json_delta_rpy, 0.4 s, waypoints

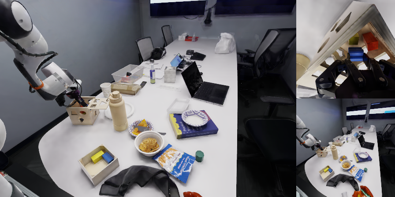R 581 338 95, 32 -14 -94, 41 91 0, 40. Camera 27 -415 645, 76 38 -53, 42 -91 -5

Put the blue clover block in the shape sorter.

{"arm": {"position": {"x": -1.5, "y": -3.5, "z": -10.8}, "rotation": {"roll": 0.6, "pitch": 1.4, "yaw": 1.0}, "grip": 0.00}}
